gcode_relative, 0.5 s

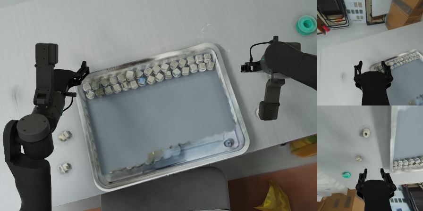R 444 -273 97, 24 -1 -97, 4 100 0, 50. L 462 221 200, 79 -13 -60, -17 -99 -1, 72. Camera 127 22 1134, 22 -2 -98, -8 -100 0

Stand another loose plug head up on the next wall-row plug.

T1 G91 G1 X-4.2 Y-51.3 Z-14.0 A-0.7 B-11.2 C15.8 S50.1
